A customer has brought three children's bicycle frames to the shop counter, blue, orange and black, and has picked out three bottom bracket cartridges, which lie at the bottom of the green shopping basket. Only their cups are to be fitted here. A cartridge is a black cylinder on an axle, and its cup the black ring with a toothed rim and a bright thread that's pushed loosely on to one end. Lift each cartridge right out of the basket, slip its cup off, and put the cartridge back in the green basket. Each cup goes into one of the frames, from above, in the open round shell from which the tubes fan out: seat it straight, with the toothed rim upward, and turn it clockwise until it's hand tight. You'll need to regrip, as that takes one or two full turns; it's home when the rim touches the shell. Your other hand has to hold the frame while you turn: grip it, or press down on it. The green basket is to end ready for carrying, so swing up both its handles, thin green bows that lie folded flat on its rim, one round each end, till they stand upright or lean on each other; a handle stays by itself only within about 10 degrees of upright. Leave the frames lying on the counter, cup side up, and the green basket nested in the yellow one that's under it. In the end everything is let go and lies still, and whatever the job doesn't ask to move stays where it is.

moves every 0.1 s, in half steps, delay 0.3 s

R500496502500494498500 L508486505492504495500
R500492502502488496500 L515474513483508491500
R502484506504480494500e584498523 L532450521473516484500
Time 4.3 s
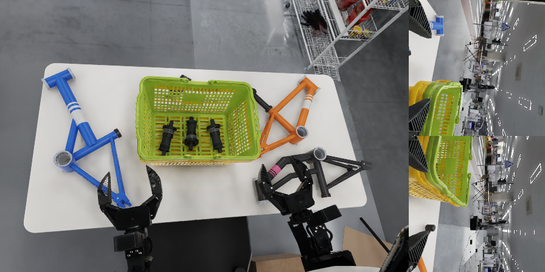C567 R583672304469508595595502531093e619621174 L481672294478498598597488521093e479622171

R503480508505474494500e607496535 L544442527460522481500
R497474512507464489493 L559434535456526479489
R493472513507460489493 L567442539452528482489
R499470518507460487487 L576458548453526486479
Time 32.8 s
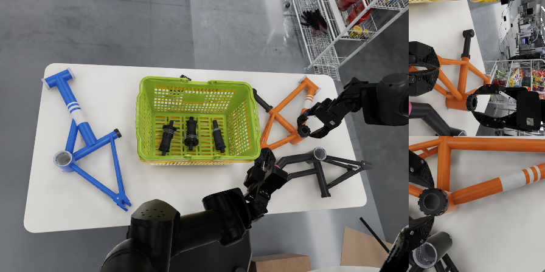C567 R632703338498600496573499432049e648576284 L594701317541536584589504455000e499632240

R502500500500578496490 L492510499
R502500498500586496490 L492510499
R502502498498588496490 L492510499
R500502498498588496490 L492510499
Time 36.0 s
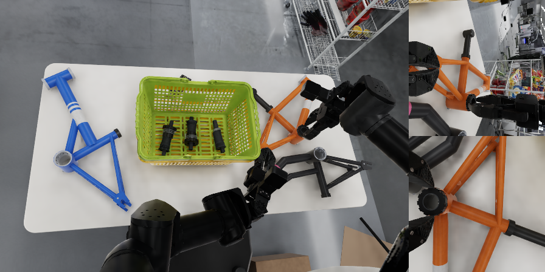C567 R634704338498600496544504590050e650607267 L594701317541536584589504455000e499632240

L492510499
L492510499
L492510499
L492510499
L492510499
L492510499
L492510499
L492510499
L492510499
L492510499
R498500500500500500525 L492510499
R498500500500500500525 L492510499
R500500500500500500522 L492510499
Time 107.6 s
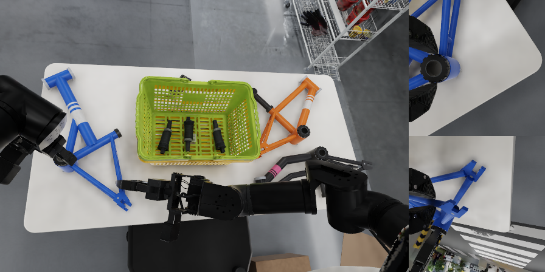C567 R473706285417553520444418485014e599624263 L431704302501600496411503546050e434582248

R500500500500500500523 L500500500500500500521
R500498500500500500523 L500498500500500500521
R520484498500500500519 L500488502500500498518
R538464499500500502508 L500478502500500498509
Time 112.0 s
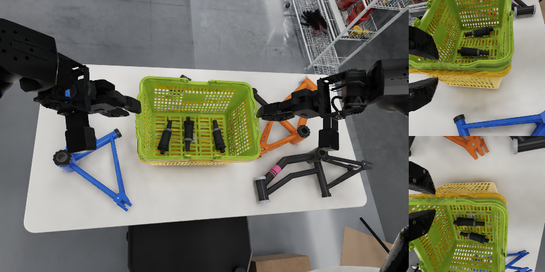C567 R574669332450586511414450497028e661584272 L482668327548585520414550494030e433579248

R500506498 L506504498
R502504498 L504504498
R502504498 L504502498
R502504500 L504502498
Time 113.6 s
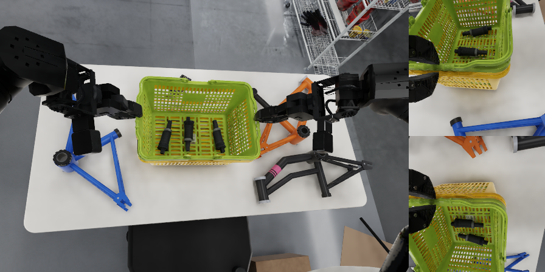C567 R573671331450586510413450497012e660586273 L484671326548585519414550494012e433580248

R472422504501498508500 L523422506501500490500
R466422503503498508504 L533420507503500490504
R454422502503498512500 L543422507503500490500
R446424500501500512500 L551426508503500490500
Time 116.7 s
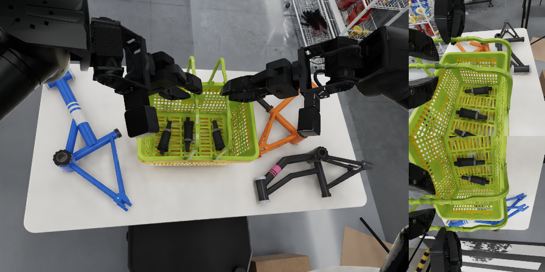C567 R539637330434575509425434497028e651584280 L519637328564574520425566495028e434578251

R534462503500502500516 L464464501500500500516
R541454505500500500513 L456454502500498500513
R535460507502500500509 L460460503500498500509
R527470508 L470470502
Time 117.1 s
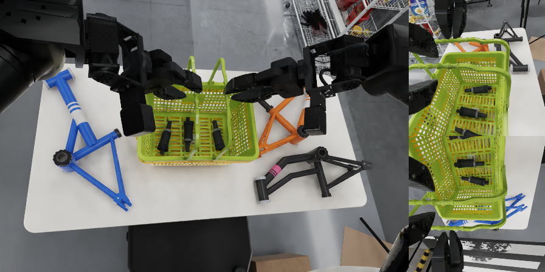C567 R541635329434574509425434498038e653583279 L517634328564574519425566496038e434576250

R514484503 L484486503
R506494502 L492494503
hold
hold
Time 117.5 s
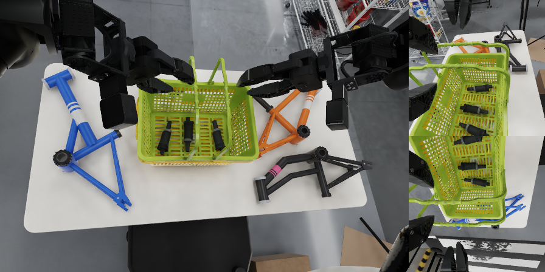C567 R547628330434574509425434498049e656580278 L510628328564574519425566496049e432574249

hold
hold
hold
hold
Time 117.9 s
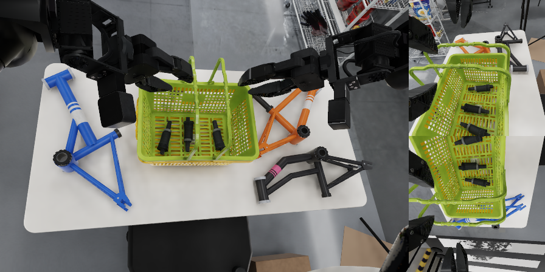C567 R547628330434574509425434497049e657579278 L510627328564574520425566496049e432573249

hold
hold
hold
hold
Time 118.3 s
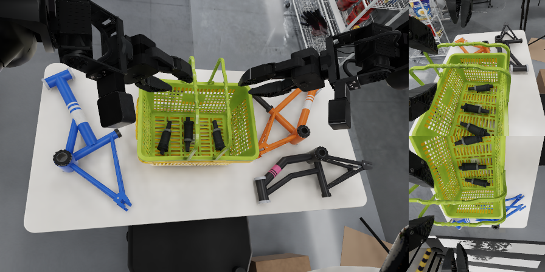C567 R547628330434574509425434497049e657579278 L510627328564574519425566496049e432573248

hold
hold
hold
hold
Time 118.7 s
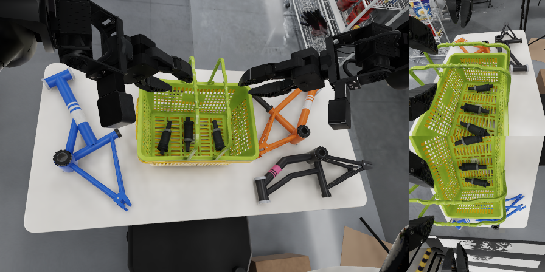C567 R547628330434574509425434497049e657579278 L510627328564574520425566496049e432573248

done
